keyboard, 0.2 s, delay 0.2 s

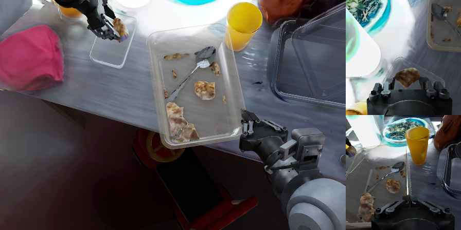R 141 731 178, -22 70 68, 98 16 15, 2. L -132 746 377, 27 96 6, 25 -1 -97, 52. Camera 811, 0 97 23, 100 0 0

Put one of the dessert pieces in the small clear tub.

R> x2 L> f7 x4
